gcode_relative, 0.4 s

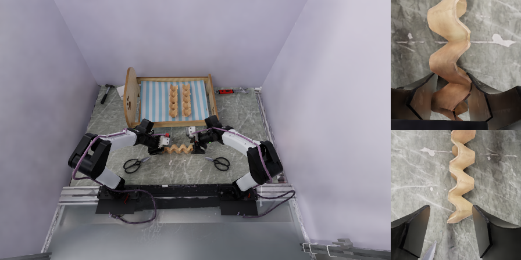R 227 -57 84, -6 80 -60, 99 10 3, 62. L 234 113 20, 4 -66 -75, -100 -1 -4, 43. Camera -193 -20 974, 51 -5 -86, 0 -100 6

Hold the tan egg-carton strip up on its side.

T1 G91 G1 X0.2 Y1.5 Z-1.1 A0.0 B-0.1 C0.2 S62.4
T2 G91 G1 X0.0 Y0.0 Z0.0 A0.0 B0.0 C0.0 S39.6
